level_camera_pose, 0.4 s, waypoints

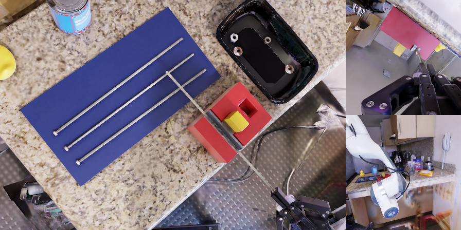R 344 662 -86, -69 0 73, -60 57 -56, 6. Camera 708, 19 98 11, 98 -19 0
R586665229431500573440557444006

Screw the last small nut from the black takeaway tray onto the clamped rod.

R587665228432500573440557444030
